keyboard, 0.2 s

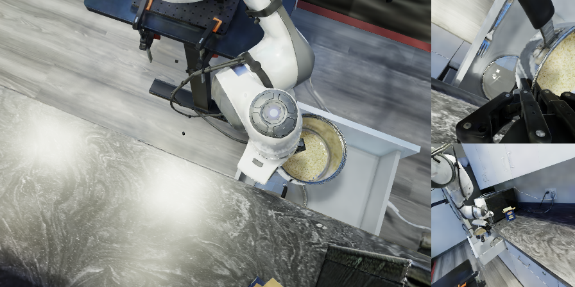R 148 765 161, 19 98 4, 97 -19 16, 7. Camera 823, 0 97 24, 100 0 0

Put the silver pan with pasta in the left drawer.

> d20 f7 s4 x7
